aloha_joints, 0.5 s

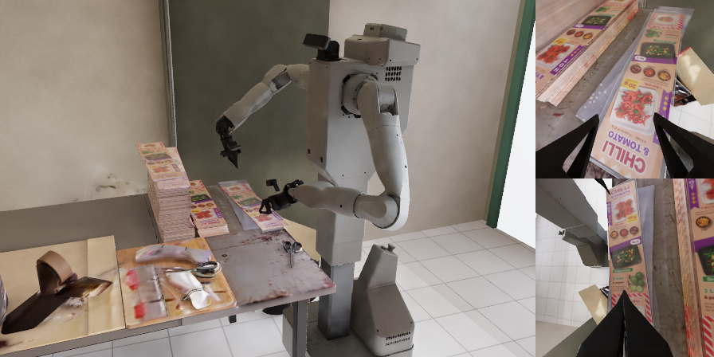R joints -14 -89 45 105 -30 -4 66, 353 -419 161, -19 53 -83, 97 -2 -23, 0. L joints 10 41 -67 -119 23 34 -5, 318 -80 68, 38 -68 -62, -90 -42 -9, 80. Camera 981 1690 899, -33 -88 -34, -94 35 0
[0.183, 0.721, -1.166, -2.080, 0.403, 0.589, -0.095, 0.89, -0.244, -1.562, 0.789, 1.834, -0.517, -0.077, 1.158, 0.00]

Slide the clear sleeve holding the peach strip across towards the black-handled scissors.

[0.173, 0.726, -1.172, -2.090, 0.422, 0.584, -0.065, 0.89, -0.250, -1.569, 0.782, 1.834, -0.522, -0.067, 1.136, 0.00]
